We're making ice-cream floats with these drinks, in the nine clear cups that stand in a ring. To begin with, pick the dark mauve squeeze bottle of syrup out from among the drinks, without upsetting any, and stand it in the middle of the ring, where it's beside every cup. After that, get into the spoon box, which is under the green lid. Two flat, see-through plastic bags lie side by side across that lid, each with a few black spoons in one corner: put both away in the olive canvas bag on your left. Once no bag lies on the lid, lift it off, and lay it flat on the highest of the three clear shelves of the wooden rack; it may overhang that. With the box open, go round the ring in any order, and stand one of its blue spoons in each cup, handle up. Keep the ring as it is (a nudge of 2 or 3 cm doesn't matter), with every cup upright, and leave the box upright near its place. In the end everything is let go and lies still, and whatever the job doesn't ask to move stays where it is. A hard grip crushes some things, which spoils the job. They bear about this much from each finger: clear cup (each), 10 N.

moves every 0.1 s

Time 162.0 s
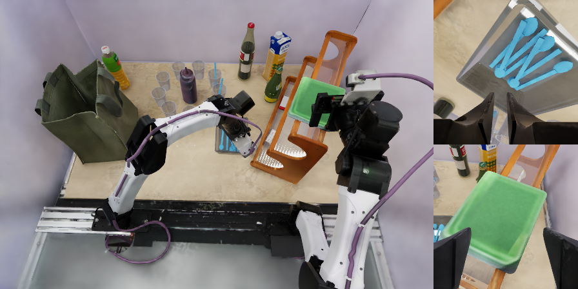C563 R579631349506523597600491496091 L518707372528595513419531451015

L489508486501517518500
L489506490500514516500
L489505491500513515500
L490505491500512514500
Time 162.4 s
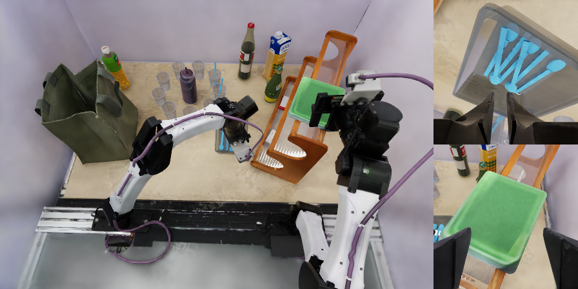C563 R579631349506523597600491496091 L517710370520597512410523463015

L489506490499512514500
L490503490499510512500
L491500491499507510500
L491497493499504508500
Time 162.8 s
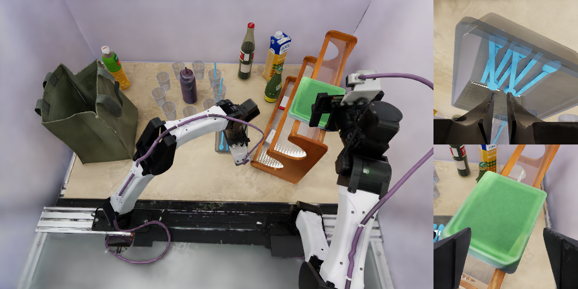C563 R579631349506523597600491496091 L517712369515598511406517470015

L491495494499502506500
L492495494498502505500
L491497493498501505500
L492497493498501505500
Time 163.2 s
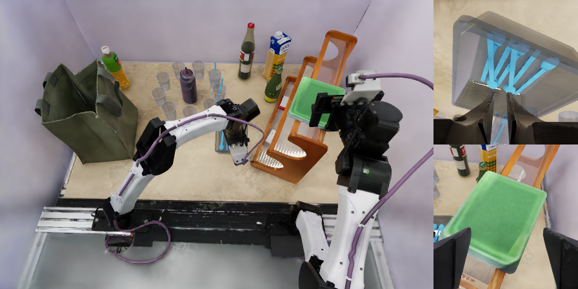C563 R579631349506523597600491496091 L516711369513599511406516471015

L493498494498501505500
L494499495498500504500
L496501497
L496504498
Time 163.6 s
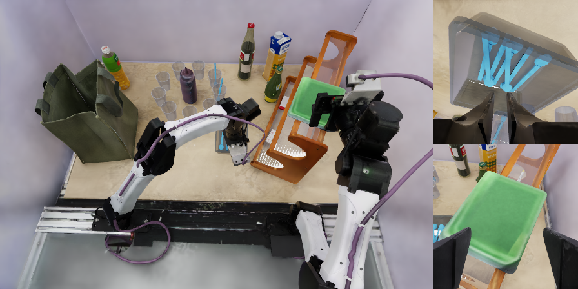C563 R579631349506523597600491496091 L515710368510599510405512472015

L498504499
L500502500
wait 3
L500508500500500500500
L500514500499500501500
L499519500498500502500
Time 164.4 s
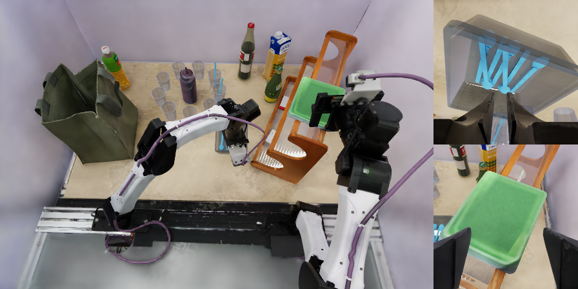C563 R579631349506523597600491496091 L515712368509599509405511472015

L499519500498500502500
L499518500498500502500
L500513501
L501511501499500501500
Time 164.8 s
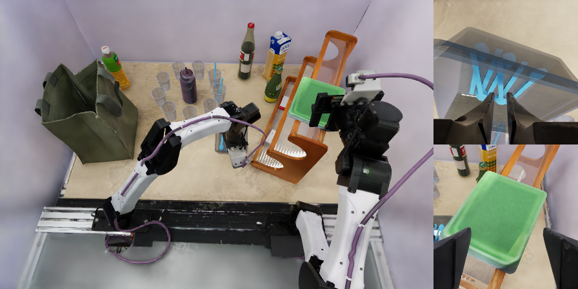C563 R579631349506523597600491496091 L514716367506600507404507472015

L501511501
L501512501
L502510502499500501500
L503506503
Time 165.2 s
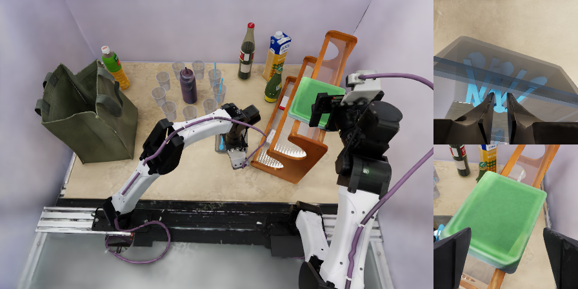C563 R579631349506523597600491496091 L514720367504600505404505472015

L503504502
L501501501
hold
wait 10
L500499501500500499495
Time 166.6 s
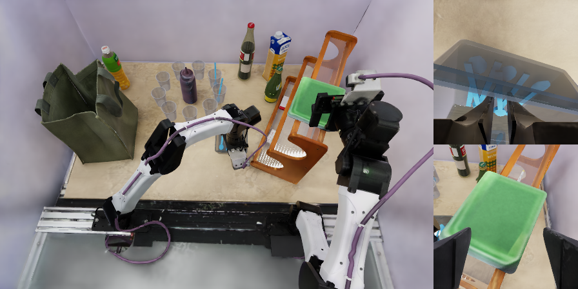C563 R579631349506523597600491496091 L514721367503600505404505472015

L500499501500500499495
L501499500500500499492
L501499500500500499494
L501499500500500499495
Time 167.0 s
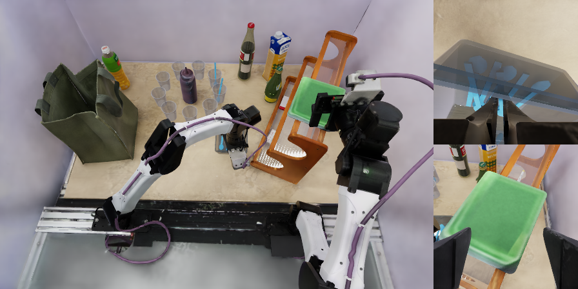C563 R579631349506523597600491496091 L514721367503600505404505472005

L501499500500500499495
hold
hold
L500488499501500498504
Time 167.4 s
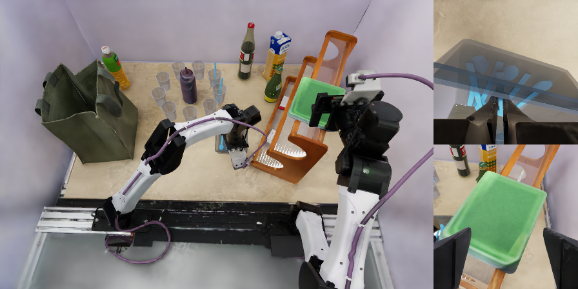C563 R579631349506523597600491496091 L515721368504600506404505472005

L499477499502500497500
L499463498504500494500
L499449499506500492500
L500448499506500492500
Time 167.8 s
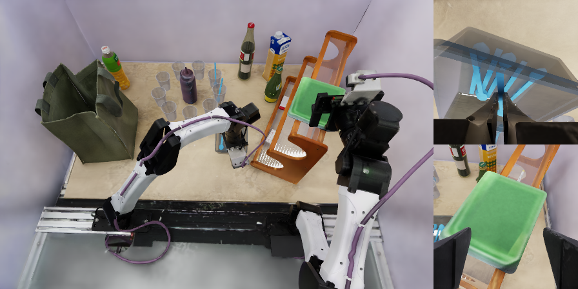C563 R579631349506523597600491496091 L514714367508599508405510472005

L501454501506500492500
L500474500503500496500
L498490499
L498498498
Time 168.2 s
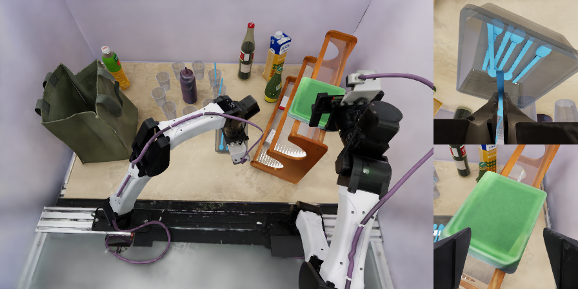C563 R579631349506523597600491496091 L515705368513598512405516472005

L498499498
L498499498
L497499498
L497499499
L497499499
L498499498
L499499498
L499498499
L499497500
L500497500
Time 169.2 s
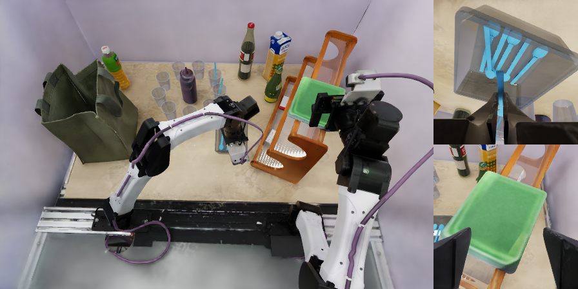C563 R579631349506523597600491496091 L514705367512599512405515472005

L500497500
L501497500
L501498501
hold
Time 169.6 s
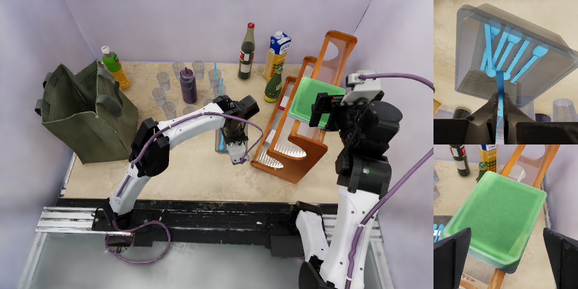C563 R579631349506523597600491496091 L514705367513598512405516472005

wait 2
L500491504500494495500
L499480508500487490500
L499472512500482486500
L499468517500478483500
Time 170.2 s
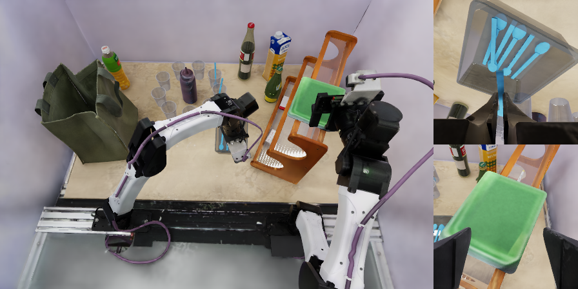C563 R579631349506523597600491496091 L514700368518598513409521465005

L498470522499476481500
L499475525499475481500
L501479526498475481500
L502480527499475481500
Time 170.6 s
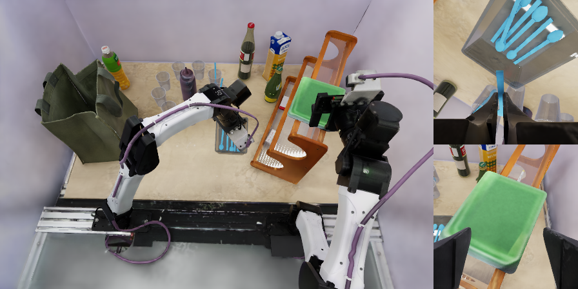C563 R579631349506523597600491496091 L512693373528595516423532445005

L503479530499475480500
L504477533500474479500
L504475537501474478500
L504473539502475477500
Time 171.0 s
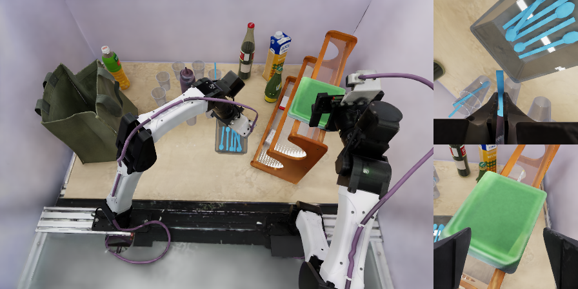C563 R579631349506523597600491496091 L510691380535591521442539428005

L504470542503475477500
L505468544503475476500
L504467546504475476500
L504469547504476475500
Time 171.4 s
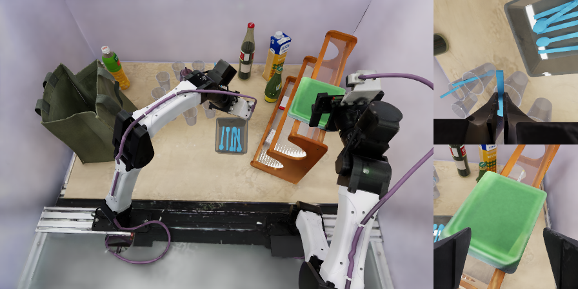C563 R579631349506523597600491496091 L508686390543585530467546418005

L502473548504476476500
L501475549503476476500
L500474551504477475500
L500476552504477475500
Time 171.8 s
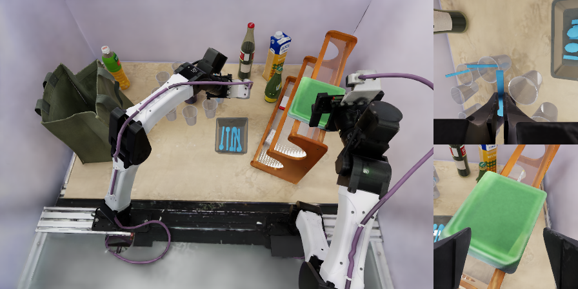C563 R579631349506523597600491496091 L505680401549577541494550414005

L499483552503477475500
L498484553503478476500
L497486555503478475500
L496488555503479475500
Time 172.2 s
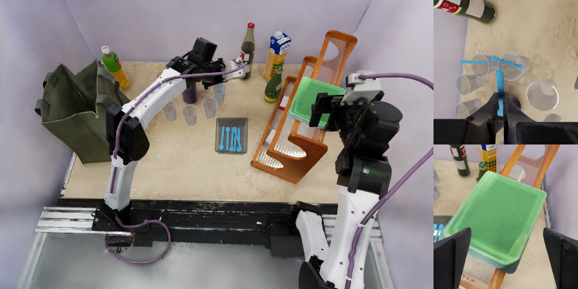C563 R579631349506523597600491496091 L501675412553567552521549415005

L493489555503479475500
L492487555503479475500
L492486555504480474500
L491485555505480473500
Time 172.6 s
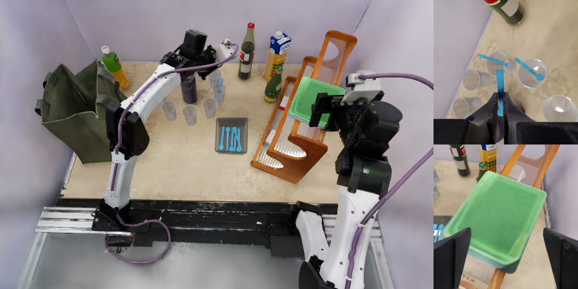C563 R579631349506523597600491496091 L496672424553558562546542422005

L489487554504481473500
L487487554505481473500
L486487554505481472500
L485489552505482472500
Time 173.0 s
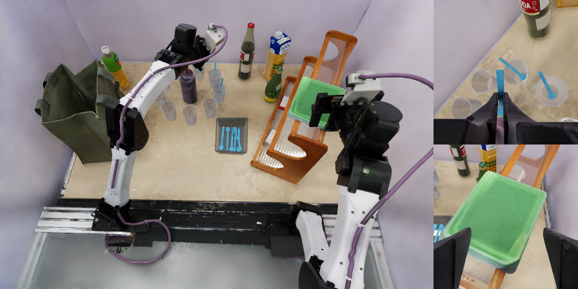C563 R579631349506523597600491496091 L490670435551548572567530432005

L484491551505482472500
L484493551505483472500
L483497550504483472500
L482500550504483471500
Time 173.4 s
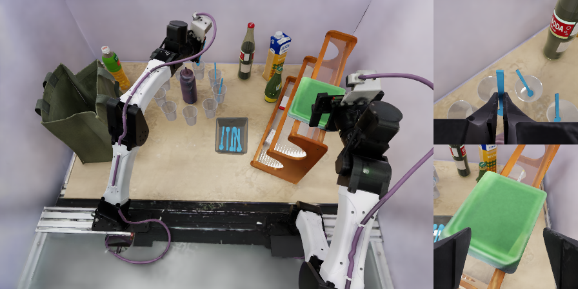C563 R579631349506523597600491496091 L485670446548538579582513444005

L481506548503484471500
L480511547503484471500
L482516543503485473500
L484520540502486475500
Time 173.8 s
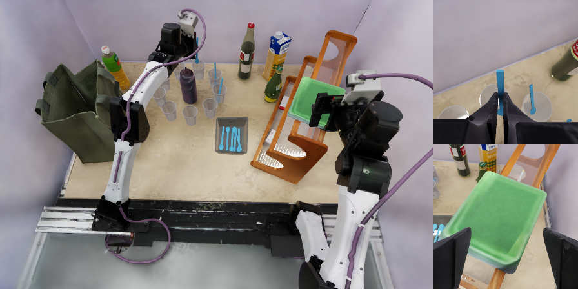C563 R579631349506523597600491496091 L479676456544532584590491457005

L488524534502489481500
L491525529502492486500
L494516522504494491500
L495515519504495495500
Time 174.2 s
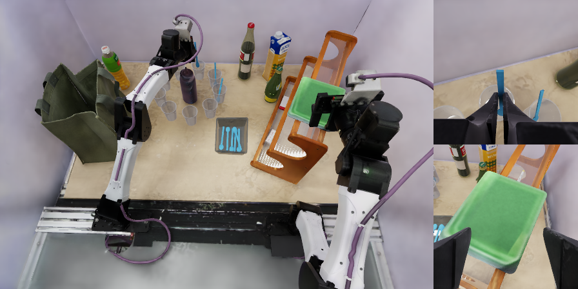C563 R579631349506523597600491496091 L477685460542533585591480463005

L495512518504496496500
L495514518505496497500
L495514516504496498500
L494518515503497498500
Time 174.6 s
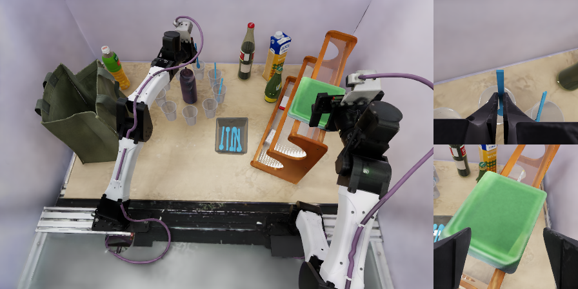C563 R579631349506523597600491496091 L478688461542533585591479464005

L493516515503497499500
L493515515503497499500
L493515514503497499500
L493516513502497499500
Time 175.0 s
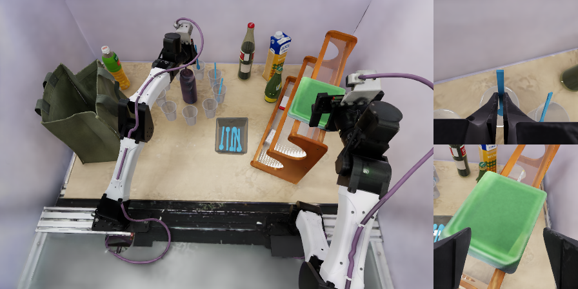C563 R579631349506523597600491496091 L477691462541533585591479464005

L493517512502497499500
L493517512502497499500
L493516511502497499514
L493513511502497499510
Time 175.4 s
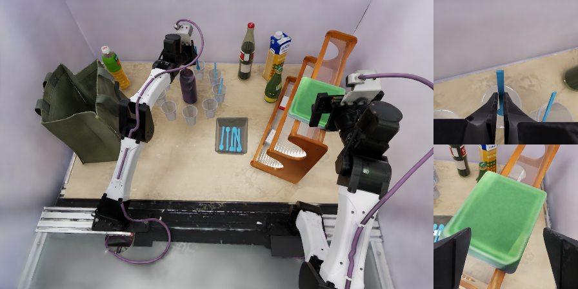C563 R579631349506523597600491496091 L477692463541534585591479464011

L494512511502497499508
L494511510502497499500
L494510510503497499500
L494510510503497499500
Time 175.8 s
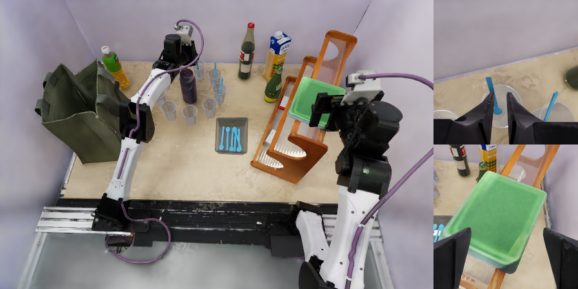C563 R579631349506523597600491496091 L477693463541534585591479464015

L494508510503497499500
L496506508503498499500
L498498506503498499500
L500490503503499499500
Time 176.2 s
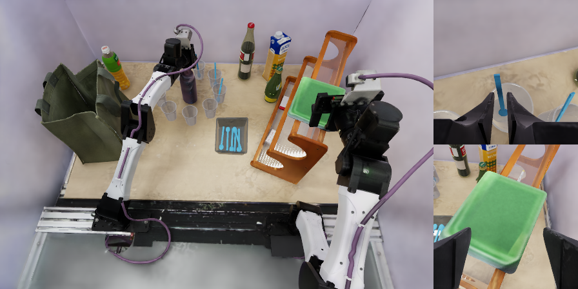C563 R579631349506523597600491496091 L476699465540534585592479466015

L501485502503500499500
L502489501
L502493500
hold
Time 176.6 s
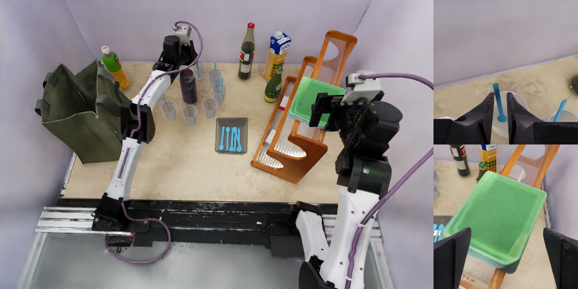C563 R579631349506523597600491496091 L476694466540530587591479465015

L501505498
L501509497
L500509497
L500509497
L500509497
L500509498
